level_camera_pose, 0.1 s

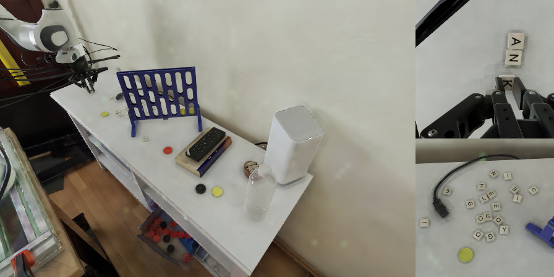R -587 537 909, 0 100 -1, 69 1 73, 18. Camera 569, -2 70 72, 100 3 0
R353634477500600499569501573018

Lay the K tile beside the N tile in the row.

R354636480500600499570501572000
